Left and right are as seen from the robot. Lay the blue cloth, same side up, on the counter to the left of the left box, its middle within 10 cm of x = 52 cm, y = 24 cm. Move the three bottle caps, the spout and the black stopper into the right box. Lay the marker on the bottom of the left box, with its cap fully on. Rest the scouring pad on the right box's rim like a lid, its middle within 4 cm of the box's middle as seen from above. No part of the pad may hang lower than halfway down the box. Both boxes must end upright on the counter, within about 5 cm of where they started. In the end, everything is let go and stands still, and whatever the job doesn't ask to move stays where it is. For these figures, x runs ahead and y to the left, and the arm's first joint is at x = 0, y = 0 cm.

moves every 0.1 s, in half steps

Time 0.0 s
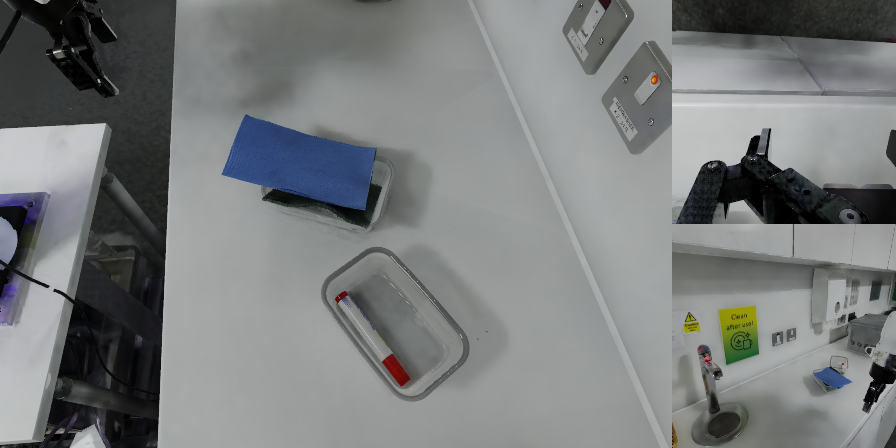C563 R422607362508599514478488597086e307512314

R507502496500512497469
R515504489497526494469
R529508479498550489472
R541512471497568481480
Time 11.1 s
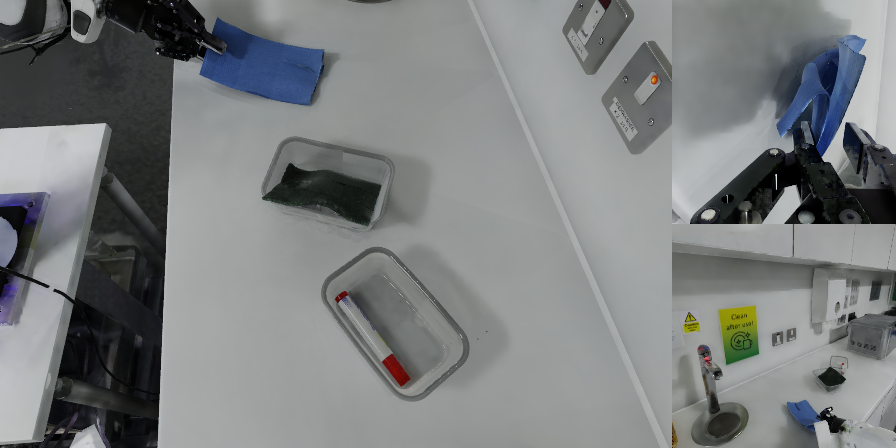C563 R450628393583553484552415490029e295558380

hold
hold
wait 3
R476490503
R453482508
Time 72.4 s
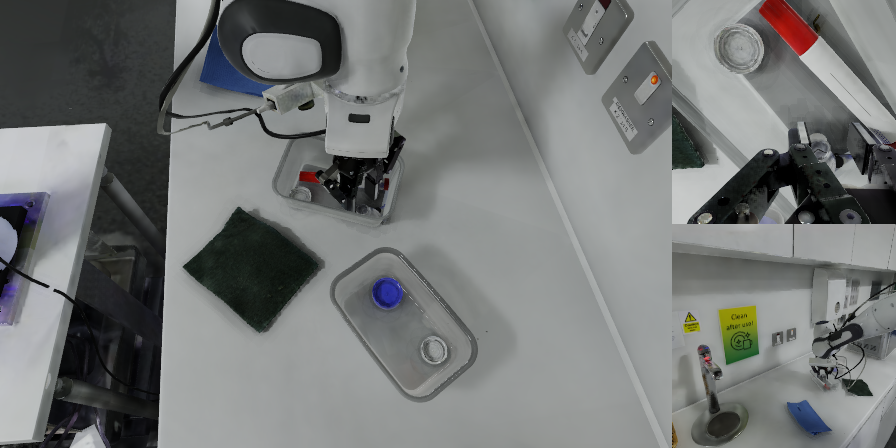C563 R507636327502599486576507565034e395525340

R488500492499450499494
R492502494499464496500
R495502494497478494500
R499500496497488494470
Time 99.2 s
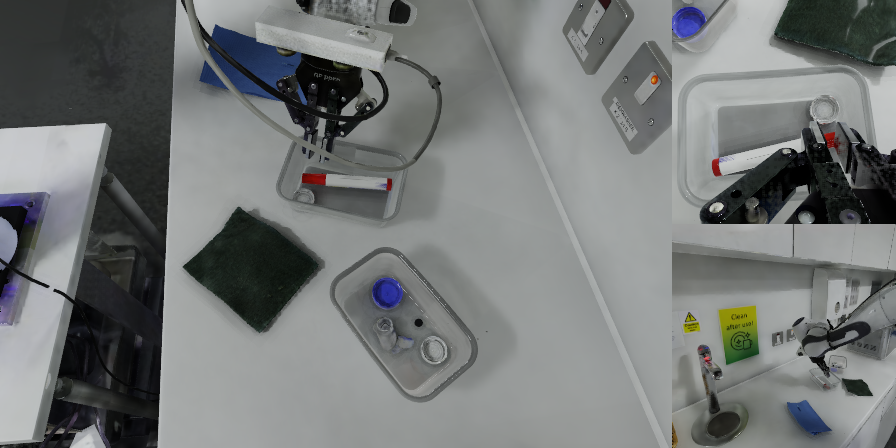C563 R491619335484587453405499530016e392522340

R487496498
R493500501
R497504503
R504506502
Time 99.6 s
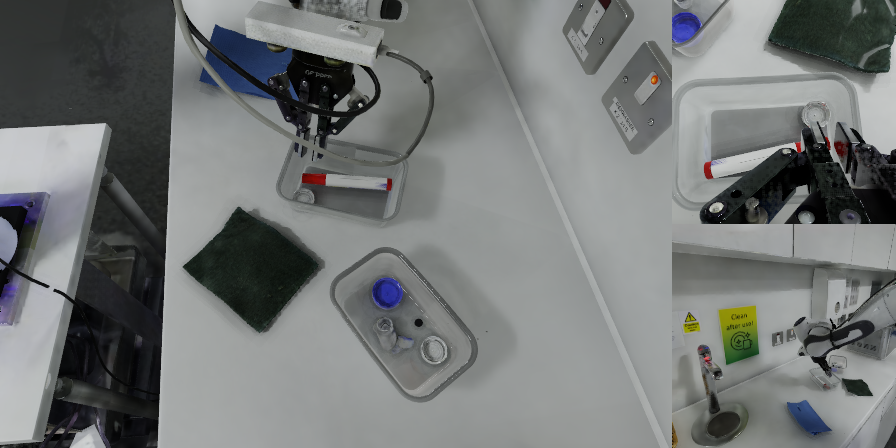C563 R489618335484586452404498529016e390521339

R507506502
R508504500
R507504502
R506502500
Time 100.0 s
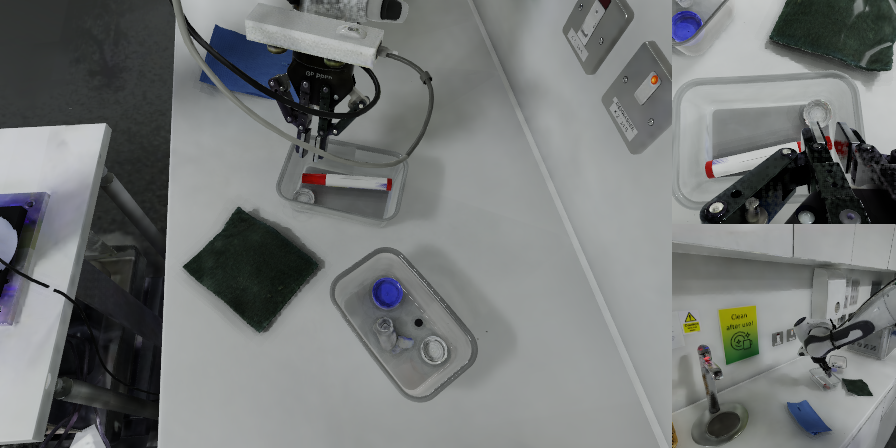C563 R490618335485586452404499529016e390521339

R504502502
R504502502
R504502502
R503502500
R503502500
R503502500
R503502500
R503502500
R503502500
R503502500
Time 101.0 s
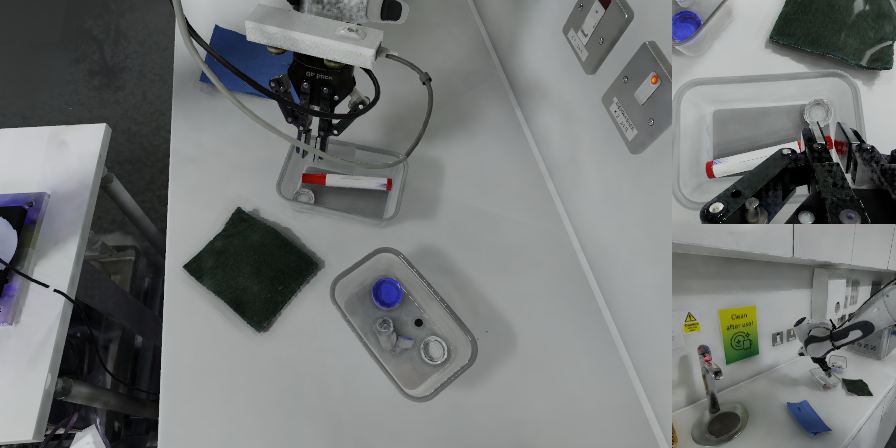C563 R490619335485586452404499530016e391521339

hold
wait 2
R503498500
R501516483
R496534466500498500500
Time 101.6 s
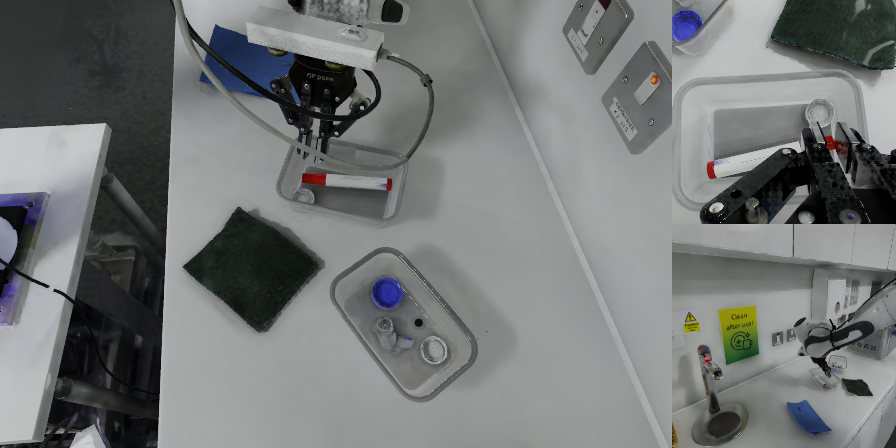C563 R490620334485587452404500530016e391521339

R493554450
R486568440
R482568454
R483562472
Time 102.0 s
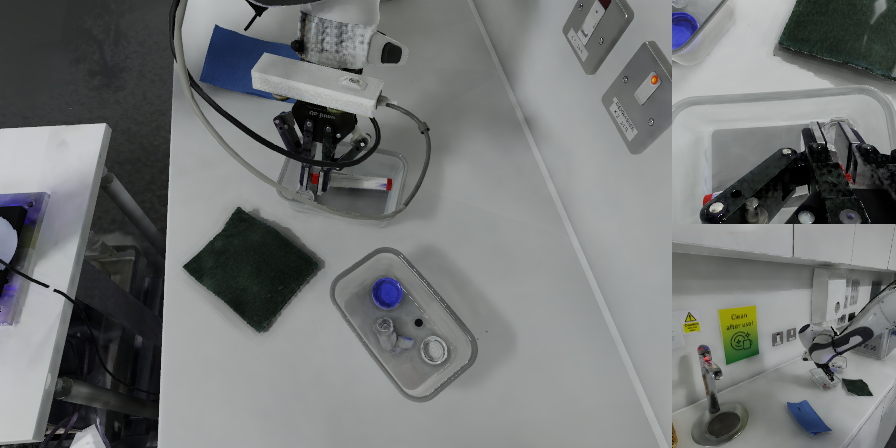C563 R490629327485587452405500530016e393522338

R485548487
R487536495
R487522495
R489510494
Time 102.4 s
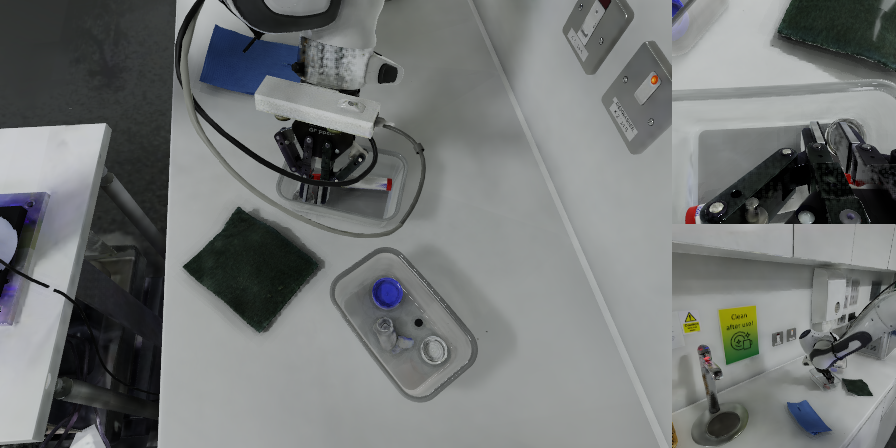C563 R490635327485587452404499529016e395523338

R489502494
R489500494
R489500494
R489500494
R490498495499498499484
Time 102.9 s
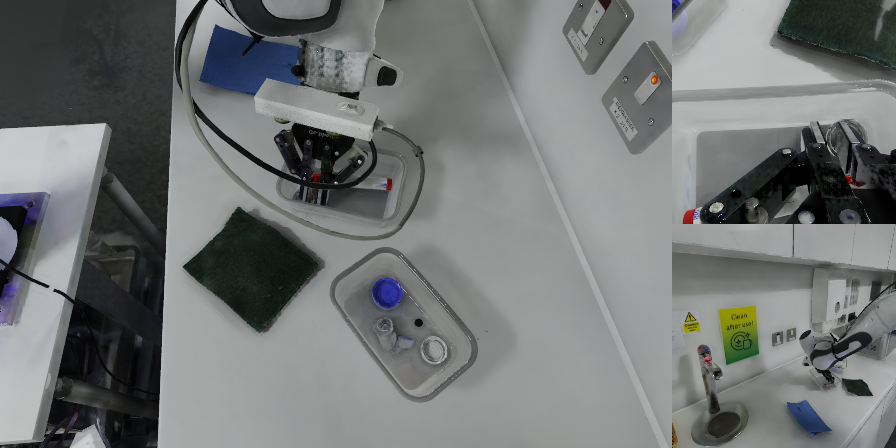C563 R490635326485587452404499529015e395524338

R490496498499498499484
R490494501500498500486
R490496501500500500495
R493496501
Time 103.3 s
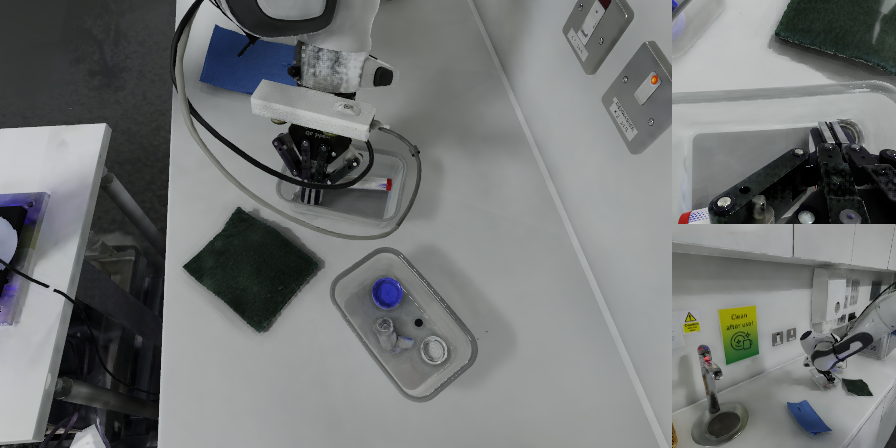C563 R489635326485586452404499528004e394523338

R497496500
hold
hold
hold
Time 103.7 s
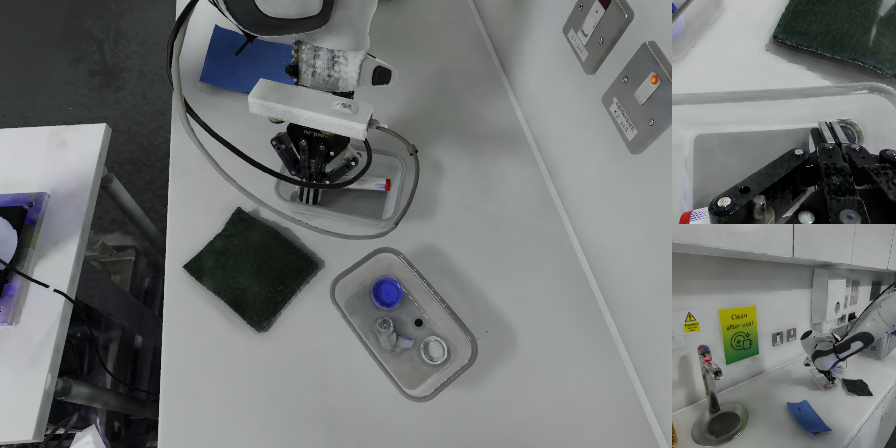C563 R488635326485586452404499528003e393522338

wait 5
R501476501
R501450501
R503408497504500499496
R502372493507500499496
R525388445516500499496
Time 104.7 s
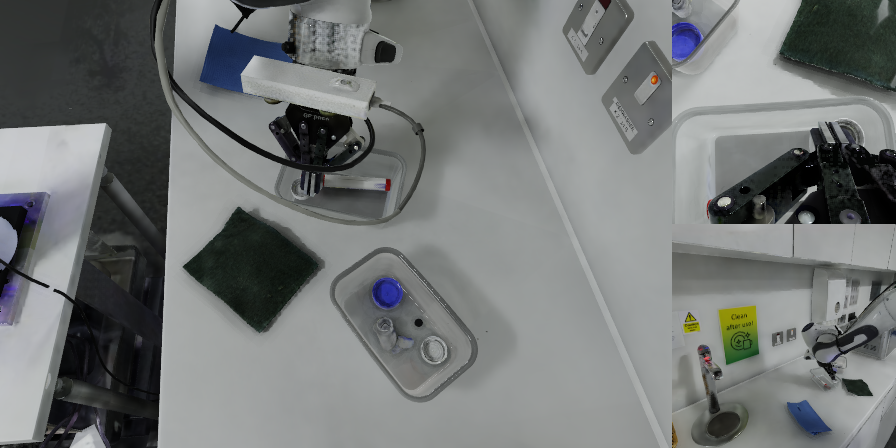C563 R490623325488588453404502528003e390519336

R547420400521498500496
R566464362524500500496
R579494343524500500496
R591510345526498498496
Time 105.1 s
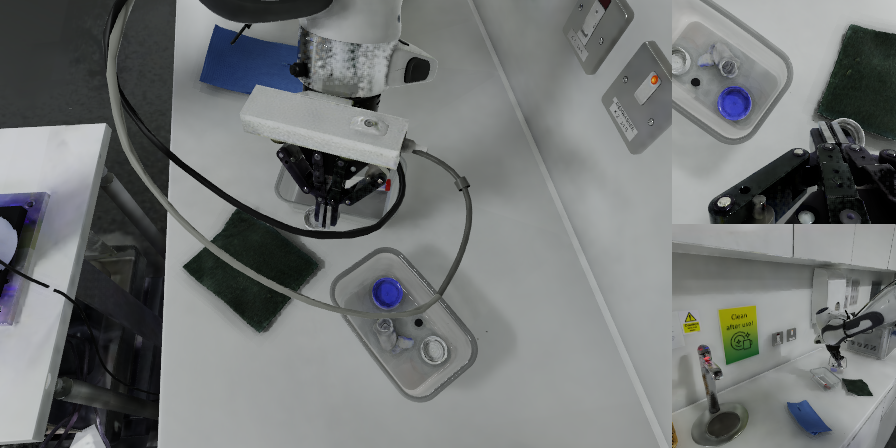C563 R497614304490592462404502530003e389518329

R601516349526496498496
R590548391524496497496
R577578425521496497496
R557600467514496498496
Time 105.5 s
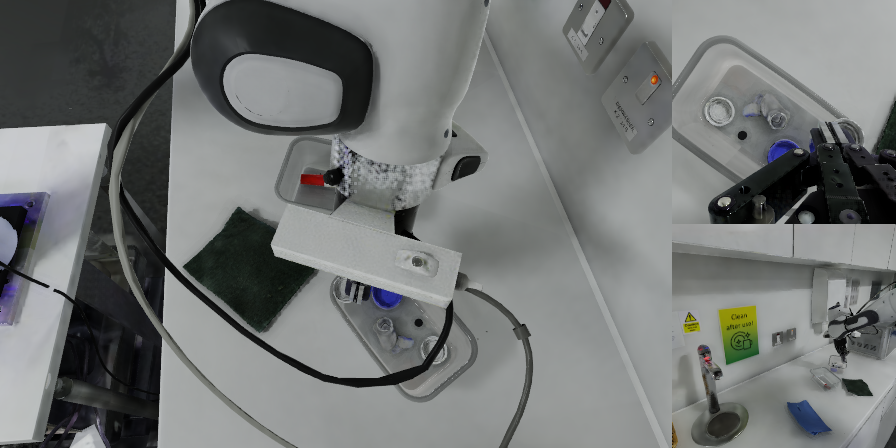C563 R505617286492595471405501530003e396522322

R541608495508496500496
R532590509507496502496
R526576511507496502496
R522548510506496500496
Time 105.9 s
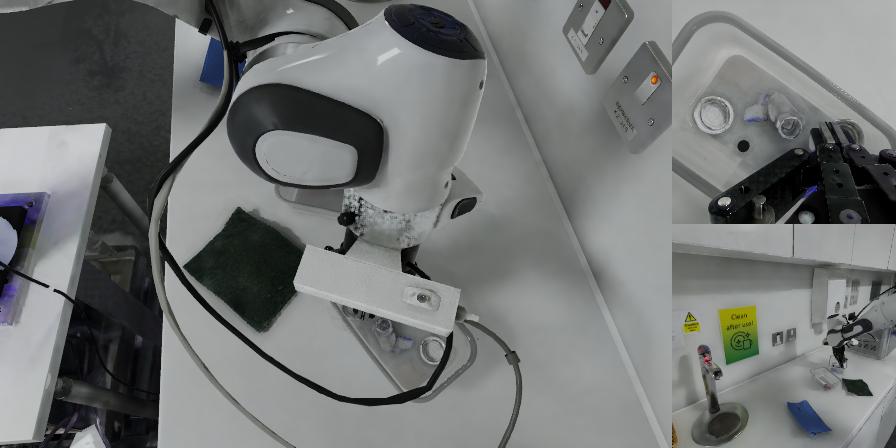C563 R508630285492596473404500529003e402527322

R519526507506498500496
R519514507507498499496
R517510506507498499496
R517510506507498499514
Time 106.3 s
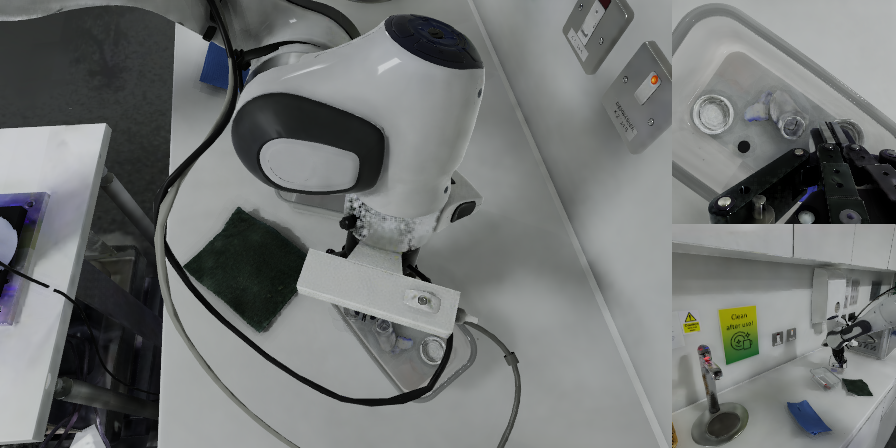C563 R508632285492596473404500529004e402528322

R515510505506498500513
R514510504506498500512
R511510501
R507508499
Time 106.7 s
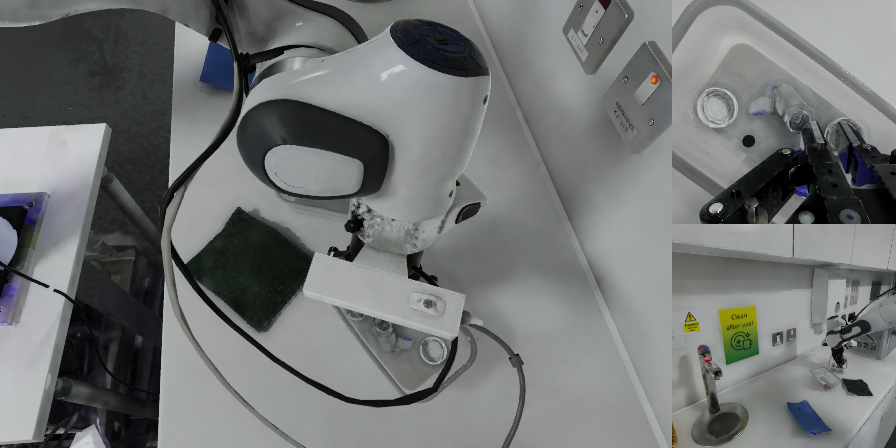C563 R510633286493597475404500528016e403529321

R504504499
hold
hold
R496500501
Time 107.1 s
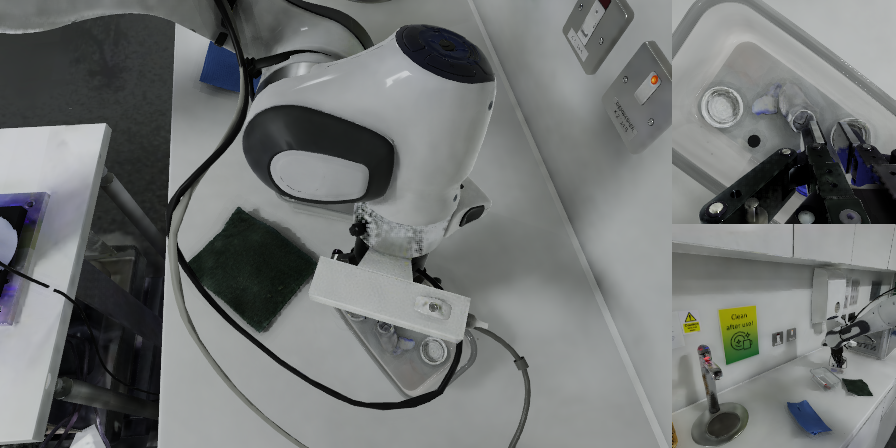C563 R511634285493597476404500528016e404530321

R494500503
R496498501
R496498501
R494498500
R496498501
R496498501
hold
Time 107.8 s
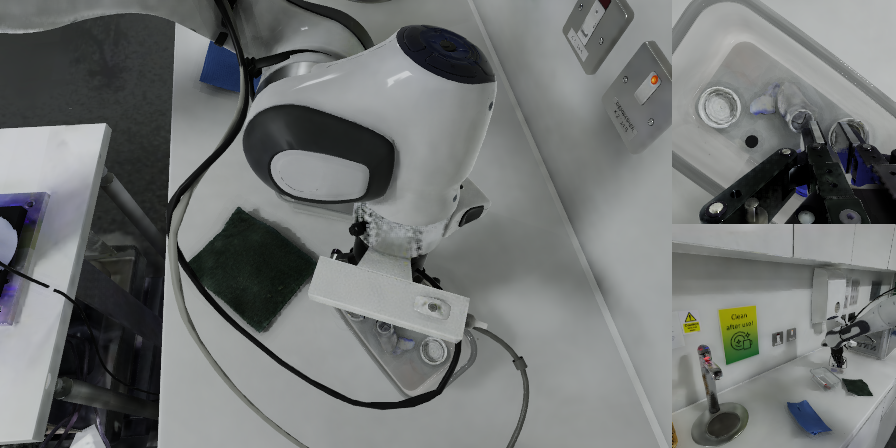C563 R510634285492597476404499528016e404530321

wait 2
R499474501
R499450501
R499426501506514492500
R499410501512526484500
